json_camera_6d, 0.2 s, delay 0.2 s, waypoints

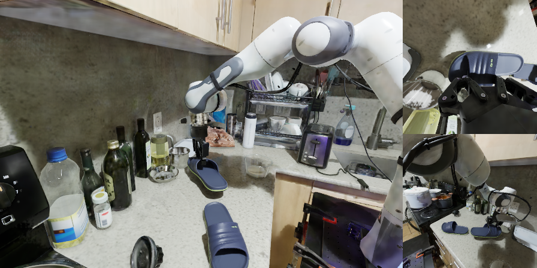R -2 123 880, 4 99 14, 36 12 -92, 57. Camera 490, 3 -95 -32
{"arm": {"position": [-0.002, 0.123, 0.880], "rotation": [0.930, -0.094, 0.355, 0.364, 0.118, -0.924], "gripper": 0.057}}

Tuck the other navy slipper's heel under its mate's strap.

{"arm": {"position": [0.027, 0.150, 0.779], "rotation": [0.986, -0.022, 0.163, 0.164, 0.176, -0.971], "gripper": 0.018}}
